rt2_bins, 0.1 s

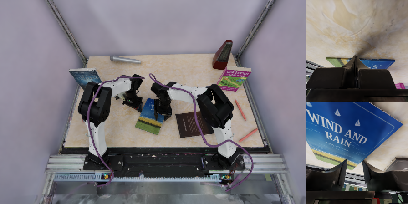R 249 5 18, -6 19 -98, 0 -98 -19, 45. L 304 137 13, -10 2 -99, 90 -43 -10, 0. Camera -108 20 863, 48 3 -87, 0 -100 -4

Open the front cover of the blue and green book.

0 130 130 135 142 126 117 128 128 128 128 128 128 128 255
